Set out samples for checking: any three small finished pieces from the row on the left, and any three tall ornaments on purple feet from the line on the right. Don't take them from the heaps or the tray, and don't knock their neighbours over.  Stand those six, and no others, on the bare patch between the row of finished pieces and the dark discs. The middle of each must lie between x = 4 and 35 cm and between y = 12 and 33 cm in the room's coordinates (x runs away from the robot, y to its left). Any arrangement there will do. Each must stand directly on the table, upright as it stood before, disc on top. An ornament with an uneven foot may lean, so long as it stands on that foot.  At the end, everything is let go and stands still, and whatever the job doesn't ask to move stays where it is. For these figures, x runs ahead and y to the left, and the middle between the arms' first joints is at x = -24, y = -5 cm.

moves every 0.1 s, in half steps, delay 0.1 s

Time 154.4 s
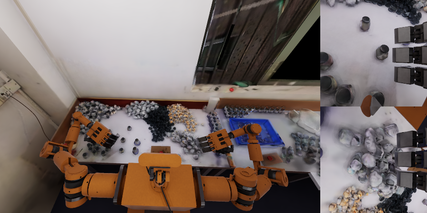C549 R600748360508596528585508448058e663729308 L389752377493591542598499520053e341717335

R611496481519494493500
R592498482515494494500
R560498490509496496500
R538498492505498496500
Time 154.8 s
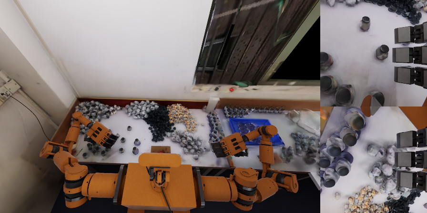C549 R622747356510591540588510454058e669724303 L389752377493591542598499520053e341717335

R516498498
R506500498
hold
hold
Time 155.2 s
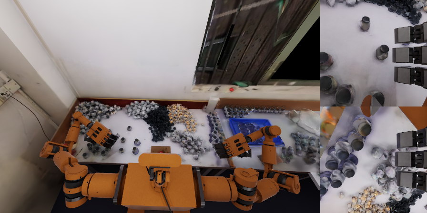C549 R625747356511590542588510454058e669722303 L389752377493591542598499520053e341717335

R503508507
R505516513
R512532525
R516546535500502500500
R509554524
